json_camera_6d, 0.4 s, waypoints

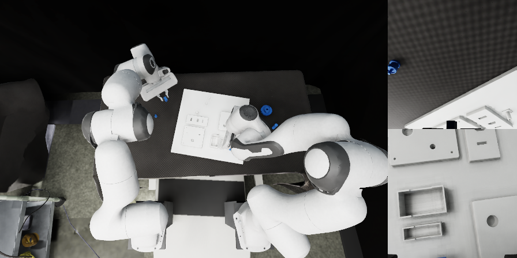R 172 14 1121, -13 27 95, 30 -91 30, 76. L -156 -167 1186, 37 76 53, 82 -54 21, 12. Camera 1173, 0 -32 -95
{"right": {"position": [0.172, 0.014, 1.121], "rotation": [-0.944, -0.328, -0.033, 0.304, -0.906, 0.296], "gripper": 0.076}, "left": {"position": [-0.156, -0.167, 1.186], "rotation": [-0.444, -0.361, 0.820, 0.818, -0.537, 0.206], "gripper": 0.012}}

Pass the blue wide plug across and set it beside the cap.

{"right": {"position": [0.207, 0.059, 1.125], "rotation": [-0.982, -0.180, 0.055, 0.188, -0.931, 0.313], "gripper": 0.078}, "left": {"position": [-0.208, -0.162, 1.213], "rotation": [-0.353, -0.393, 0.849, 0.876, -0.458, 0.152], "gripper": 0.000}}
